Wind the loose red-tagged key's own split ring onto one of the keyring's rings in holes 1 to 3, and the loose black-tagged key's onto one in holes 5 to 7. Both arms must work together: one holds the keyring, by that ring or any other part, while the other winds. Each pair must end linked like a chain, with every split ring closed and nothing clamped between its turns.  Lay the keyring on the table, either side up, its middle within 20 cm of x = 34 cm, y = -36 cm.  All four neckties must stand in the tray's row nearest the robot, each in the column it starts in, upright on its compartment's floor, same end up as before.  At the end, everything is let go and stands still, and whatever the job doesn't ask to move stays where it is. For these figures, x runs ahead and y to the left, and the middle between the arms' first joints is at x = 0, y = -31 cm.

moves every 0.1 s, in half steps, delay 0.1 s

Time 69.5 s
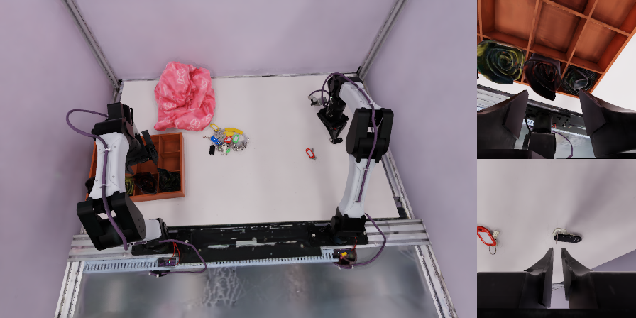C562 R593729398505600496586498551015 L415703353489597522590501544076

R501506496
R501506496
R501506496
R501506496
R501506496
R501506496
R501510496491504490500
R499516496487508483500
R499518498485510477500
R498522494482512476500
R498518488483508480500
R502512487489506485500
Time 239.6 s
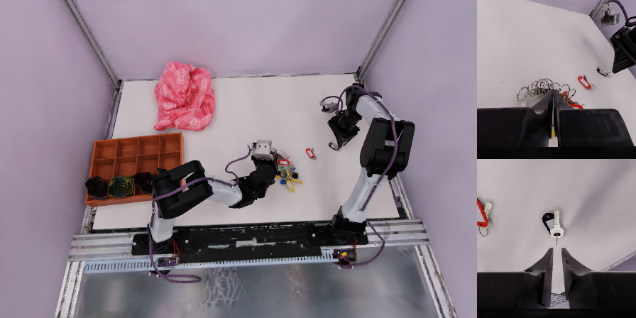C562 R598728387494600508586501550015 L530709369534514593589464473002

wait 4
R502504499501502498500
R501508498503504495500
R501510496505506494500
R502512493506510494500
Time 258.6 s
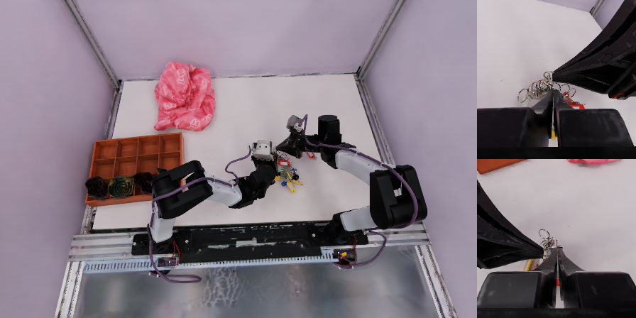C562 R531709373411535529531501595003 L530710369534515593589465473002

R504496505
R504496505 L500496500
R503496503
R503496503 L500496500
R502496501
R502496501
R500496500
R502496499
R502496499
R502496499
R502496499
R502496499
R500496500
R501496502
R501496502
R501496502
R501496502
R501496502
R501496504
R501498504
R501498504
R501498502
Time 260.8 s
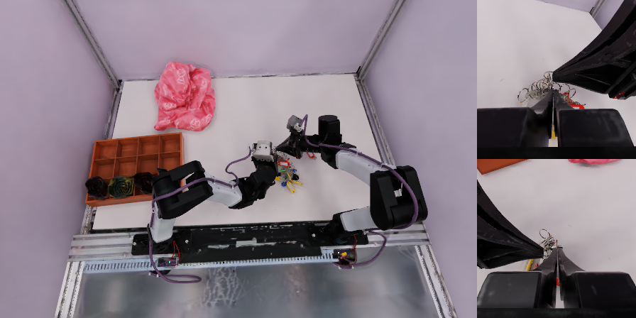C562 R531709373411535528531501595003 L530710368534515593589465473002

R501496504
R501498502
R501498504
R502498506
R502498508
R503498510
R502498514
R502498514
R503498516
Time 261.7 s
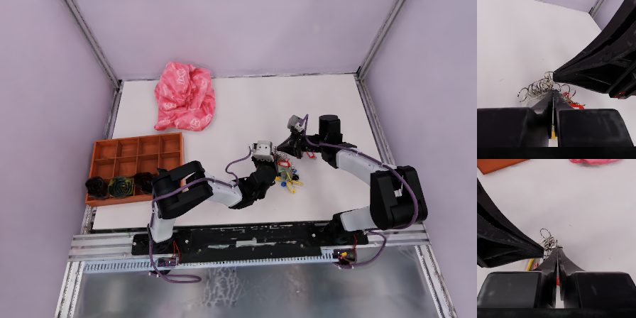C562 R531709373410535528530502595003 L531710368535515593589464472002

R504500513
R504500513
R502500514
R502500514
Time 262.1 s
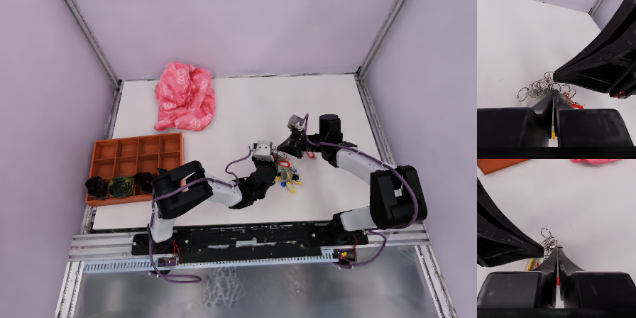C562 R532709373410535527530503595003 L531710368535515593589464472002

R502500514
R502500514
R500500515
R502500512
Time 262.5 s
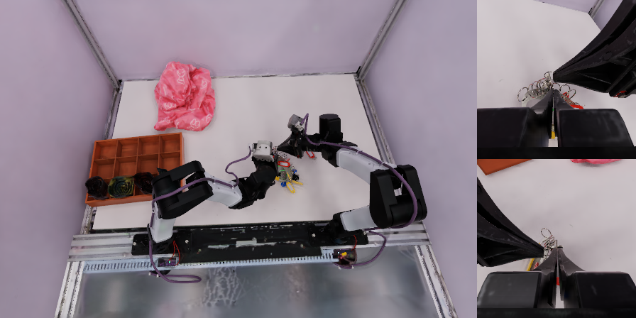C562 R532709373410535526529504596003 L531710368535515593589464472002

R502500512
R504498511506502498498
R504498511
R504498511
R500498508
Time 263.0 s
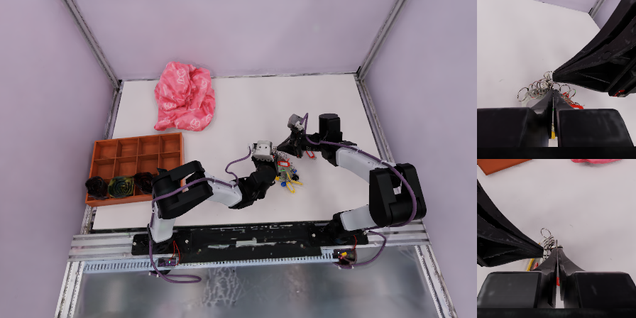C562 R531709373410534526529504596003 L531710369535515593589464472002

R500498508
R502498508
R502494508
R502492506
